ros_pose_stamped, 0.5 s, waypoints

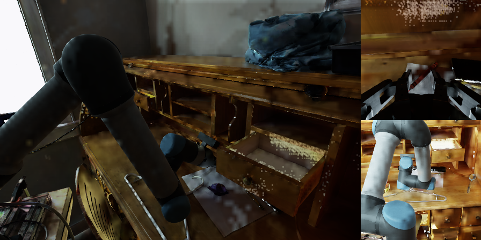R 729 150 23, 77 16 -61, 20 -98 1, 36. Camera 378 -407 504, 29 87 -39, 94 -34 -6
pose: {position: {x: 0.7289, y: 0.1497, z: 0.0230}, orientation: {x: -0.894, y: -0.094, z: -0.437, w: 0.042}}
gripper: {position: 0.0356}

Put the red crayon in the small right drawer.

pose: {position: {x: 0.7290, y: 0.1501, z: 0.0225}, orientation: {x: -0.894, y: -0.093, z: -0.436, w: 0.043}}
gripper: {position: 0.0000}
